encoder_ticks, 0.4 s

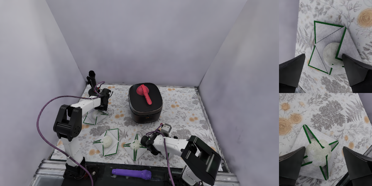R joints 55 93 43 -59 58 83, 204 -233 58, 60 -62 -50, -47 -78 41, 91. L joints -10 114 80 -35 -43 -12, 417 342 75, 37 62 -69, 30 -78 -55, 92. Camera -72 -45 850, 66 4 -75, 7 -100 1
2678,3103,2543,1382,2704,2990,91,1929,3345,2956,1649,1564,1915,92

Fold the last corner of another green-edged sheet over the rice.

2695,3057,2657,1246,2602,2989,92,1949,3278,2986,1613,1673,1889,92
